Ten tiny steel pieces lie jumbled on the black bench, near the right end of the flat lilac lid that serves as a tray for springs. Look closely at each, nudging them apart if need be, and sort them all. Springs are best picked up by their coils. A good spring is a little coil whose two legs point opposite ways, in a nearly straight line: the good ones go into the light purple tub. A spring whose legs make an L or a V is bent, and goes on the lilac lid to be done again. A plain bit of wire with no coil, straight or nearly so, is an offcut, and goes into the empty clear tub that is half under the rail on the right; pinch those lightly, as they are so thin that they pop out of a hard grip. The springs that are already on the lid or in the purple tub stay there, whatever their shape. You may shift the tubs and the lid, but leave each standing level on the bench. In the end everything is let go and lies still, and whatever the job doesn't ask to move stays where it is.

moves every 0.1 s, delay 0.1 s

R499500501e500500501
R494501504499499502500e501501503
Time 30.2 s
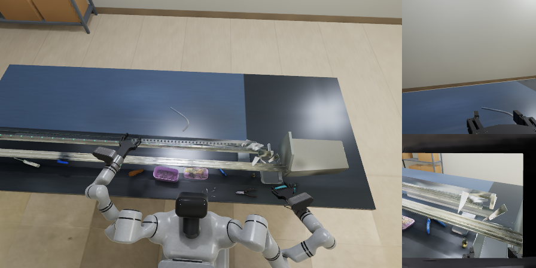C562 R601790332475556579594496533066e582770245 L414763388528528592596498472066e410780281

R488503508498498504500e502502506
R481504511498497506500e503502508
R475505513497496507500e504503511
R470505516496495508500e505504514
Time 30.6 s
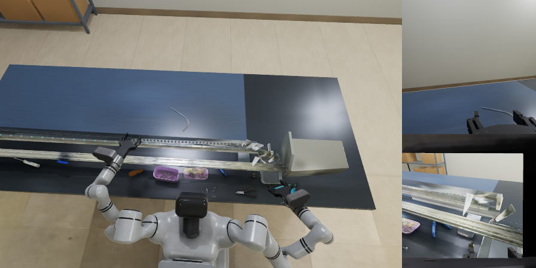C562 R595791335469557576593503535066e583770247 L414763388528528592596498472066e410780281

R464506517494493510500e506504518
R459506517493493510500e507504520
R455505517492492510500e506504522
R451505516491491510500e506504524
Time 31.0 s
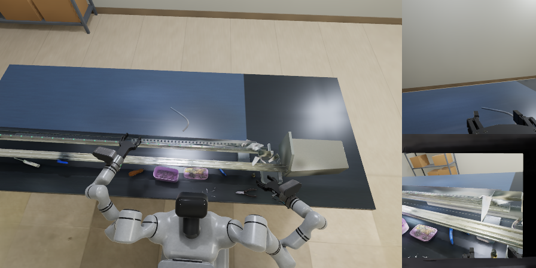C562 R580794341454558568588521542066e585772254 L414763388528528592596498472066e410780281

R448505513490491509500e506503526
R446504509488491508500e505502528
R445504505487490507500e504502530
R445504502487490505500e504500532
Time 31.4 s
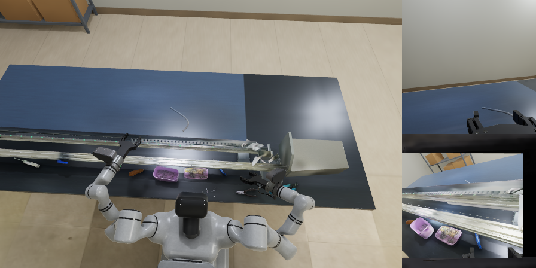C562 R558796346439561551579541546066e587773265 L414763388528528592596498472066e410780281

R445504498486490503500e502499533
R447504493485490501500e501498535
R450504489485490499500e500496535
R454505485486491497500e499495535
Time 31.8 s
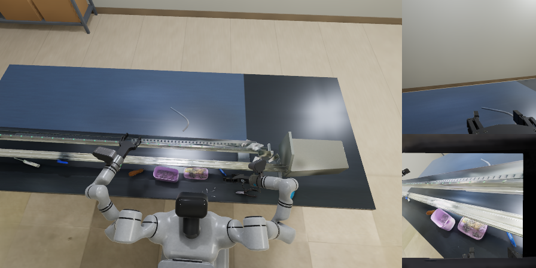C562 R535799344431566528571555544066e588773278 L414763388528528592596498472066e410780281

R459506483486492494500e497494534
R464507480487492492500e496492535
R469508479489493490500e494491534
R475510478489494489500e493490533
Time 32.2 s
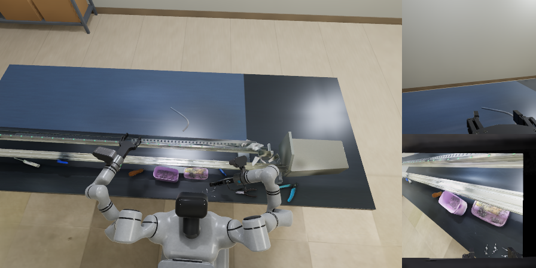C562 R518802335435576505571559538066e586770292 L414763388528528592596498472066e410780281

R481510479491495488500e491489533
R487510480493497486500e490487531
R491510481495497485500e489486531
R496511483496498484500e488485529
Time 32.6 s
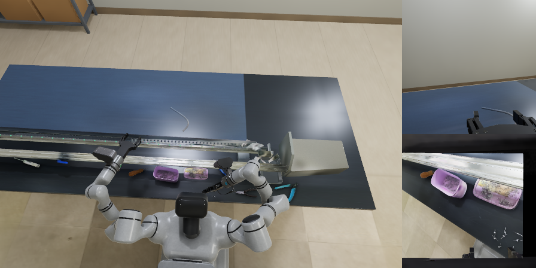C562 R511806326450586491580550533066e582766304 L414763388528528592596498472066e410780281

R500510486498499484500e488485527
R504509489500499485500e488485524
R507509492501500486500e488485521
R509509495502501486500e488485520
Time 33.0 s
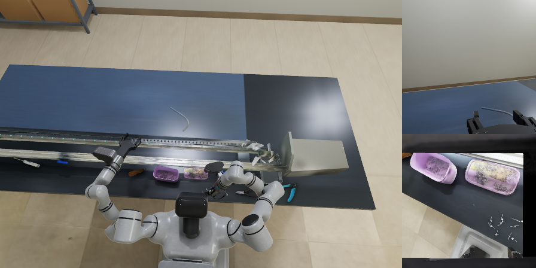C562 R511811319470594487589533531066e577760315 L414763388528528592596498472066e410780281

R510507497504501487500e487485518
R511505500505502488500e488486516
R511504501505502489500e489487514
R510504503505501491500e490488512
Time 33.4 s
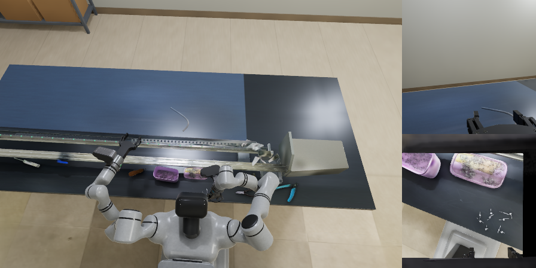C562 R515814318487599492595515529066e573755322 L414763388528528592596498472066e410780281

R510503503504501492500e491489510
R509502504504502493500e492491508
R507501504504501495500e493493507
R505500503503500497500e496495504
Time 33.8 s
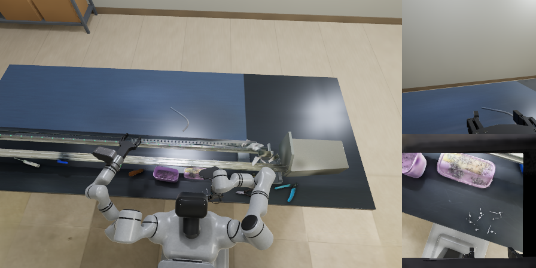C562 R519815318497600498596503527066e569751325 L414763388528528592596498472066e410780281

R503500502e497496503
R502500502e498498502
hold
hold
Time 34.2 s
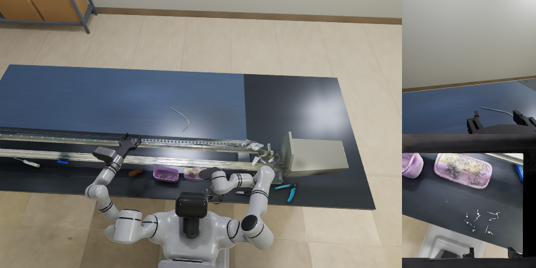C562 R520815319499600500596501527066e568750326 L414763388528528592596498472066e410780281

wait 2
R493505503501502499460
R487510505500502499460
R484511503500501500460
R490506502500501501475e495496503
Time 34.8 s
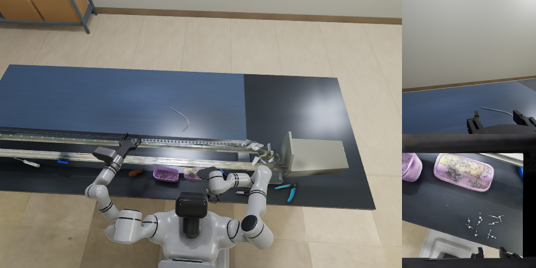C562 R517818321501600500597499524028e566750327 L414763388528528592596498472066e410780281

R492505501499501501487e497495504
R494505503
R493505502
R492505500500500500500
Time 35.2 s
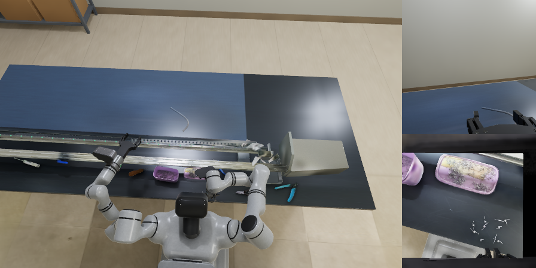C562 R514820322500600500597500523009e564750328 L414763388528528592596498472066e410780281

R494504500
R494504500
R495504501500501500500
R495503500
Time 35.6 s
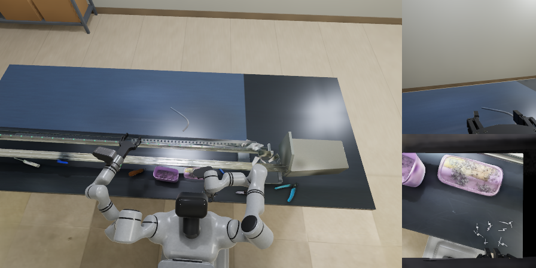C562 R512822322500600500598500522009e562750328 L414763388528528592596498472066e410780281

R495503500
R497502499
R498500499
hold
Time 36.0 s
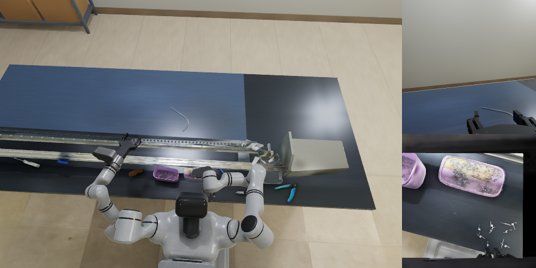C562 R511822323500600500598500522009e561751328 L414763388528528592596498472066e410780281

hold
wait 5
R500503501
R500505501
R500506501
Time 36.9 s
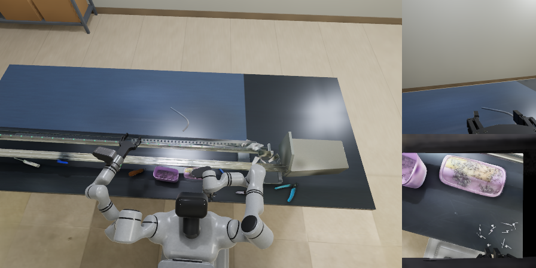C562 R510823323500600500598500522009e561751328 L414763388528528592596498472066e410780281

R500506501
R500506502
R500506502
R500506501
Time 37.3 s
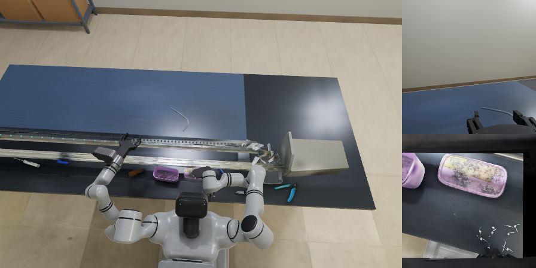C562 R510825323500600500598500522009e561752327 L414763388528528592596498472066e410780281

R499506501
R499505501
R500505501
R500506500
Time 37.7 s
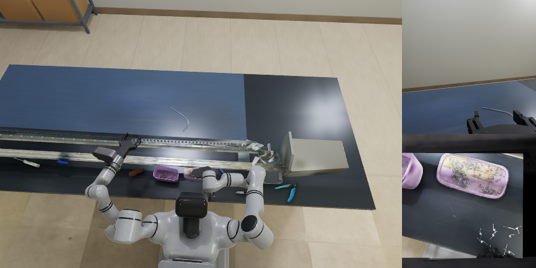C562 R510827324500600500598500522009e561752327 L414763388528528592596498472066e410780281

R500506500
R500504499
R500503500
R499503500
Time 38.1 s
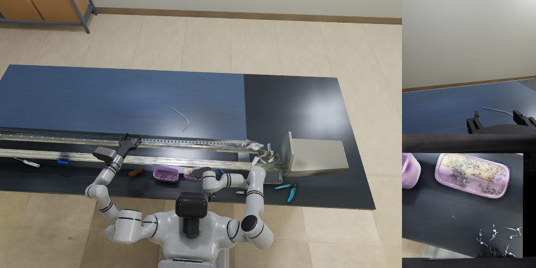C562 R510829324500600500598500522009e562753326 L414763388528528592596498472066e410780281

R500503500
R500504499
R500504499
R500503500
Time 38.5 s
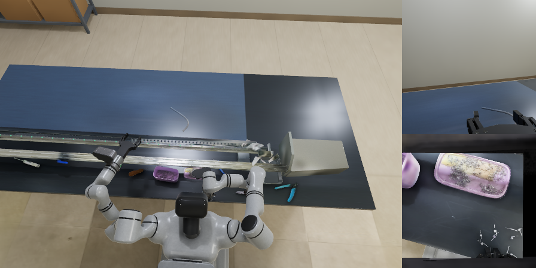C562 R510830324500600500598500522009e562754326 L414763388528528592596498472066e410780281

R500503500
R500500500
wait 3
R500501500
hold
R500501500500500500495
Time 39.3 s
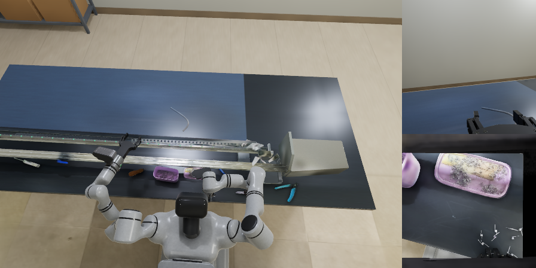C562 R510830324500600500598500522008e562754326 L414763388528528592596498472066e410780281

R500502500500500500495
R500502500500500500495
R500501500500500500495
R500501500500500500495
R500501500500500500507
R500497500
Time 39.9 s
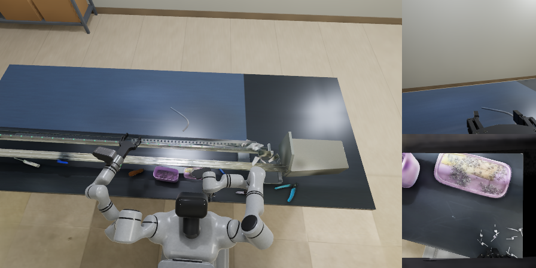C562 R510830324500600500598500522006e562754326 L414763388528528592596498472066e410780281

R500492500
R500481500
R501472501
R501482502
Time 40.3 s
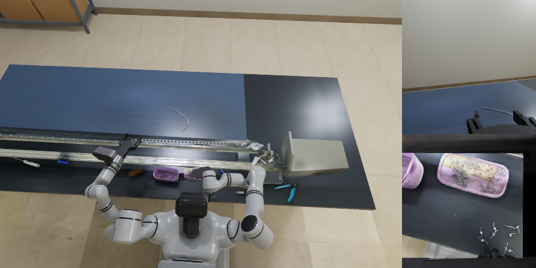C562 R510825323500600500598500521006e561752327 L414763388528528592596498472066e410780281

R501494502
hold
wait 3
R496502510502503500500e498499501
R486506534508509501500e491499502
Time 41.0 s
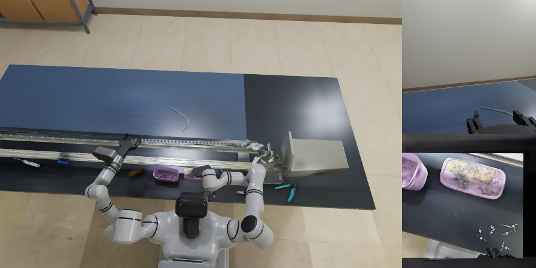C562 R510822325500600500598499521006e560750328 L414763388528528592596498472066e410780281

R475509560515515502500e482500503
R473509573519518503500e477500503
R479506568518515502500e479500502
R487502546513509501500e484500501
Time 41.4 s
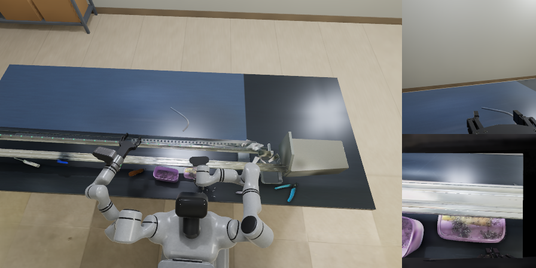C562 R502825349501598522600500498006e554750329 L414763388528528592596498472066e410780281

R493500517506503500500e492500500
R497500502
R498501499
hold
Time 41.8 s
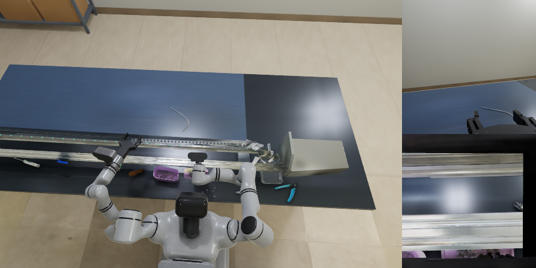C562 R500825357502596530600500493006e551749330 L414763388528528592596498472066e410780281

hold
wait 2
R499503503
R499506507
R499505505
